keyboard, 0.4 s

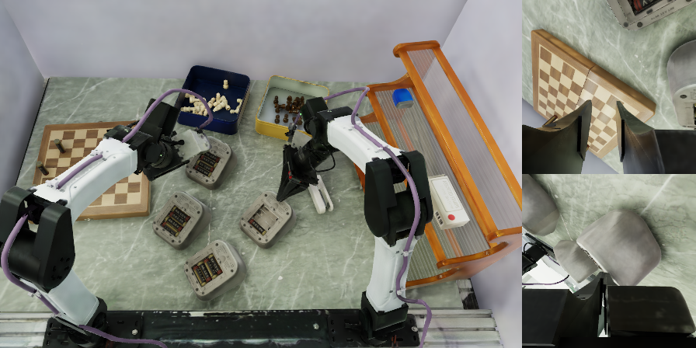R 92 883 474, -55 82 -15, 83 55 0, 0. L -213 857 533, 5 88 48, 46 40 -79, 29. Camera 968, 4 86 51, 100 -5 0

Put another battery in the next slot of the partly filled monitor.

L> a81 r12 i14 q23 l16
